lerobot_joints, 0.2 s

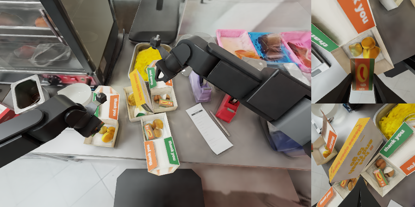R joints -46 20 59 -90 -65 -8 72, 555 19 192, 7 52 -85, 73 -61 -31, 0. L joints 17 -54 -51 117 48 16 -78, 395 252 108, 7 -5 -100, -57 -82 0, 35. Torso joints 20. Base. Camera 220 27 595, 49 0 -87, 0 -100 0
{"right_j1.pos": -46.0, "right_j2.pos": 19.5, "right_j3.pos": 58.6, "right_j4.pos": -90.5, "right_j5.pos": -65.2, "right_j6.pos": -8.2, "right_j7.pos": 72.0, "right_grip.pos": 0, "left_j1.pos": 16.5, "left_j2.pos": -54.1, "left_j3.pos": -50.6, "left_j4.pos": 116.9, "left_j5.pos": 47.8, "left_j6.pos": 16.2, "left_j7.pos": -77.7, "left_grip.pos": 35, "t1.pos": 20.0, "forward.pos": 0.0, "left.pos": 0.0, "turn_left.pos": 0.0}

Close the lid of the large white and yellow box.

{"right_j1.pos": -46.0, "right_j2.pos": 19.5, "right_j3.pos": 58.6, "right_j4.pos": -90.5, "right_j5.pos": -65.2, "right_j6.pos": -8.2, "right_j7.pos": 72.0, "right_grip.pos": 0, "left_j1.pos": 17.1, "left_j2.pos": -55.7, "left_j3.pos": -50.0, "left_j4.pos": 118.0, "left_j5.pos": 51.3, "left_j6.pos": 14.7, "left_j7.pos": -78.9, "left_grip.pos": 30, "t1.pos": 20.0, "forward.pos": 0.0, "left.pos": 0.0, "turn_left.pos": 0.0}
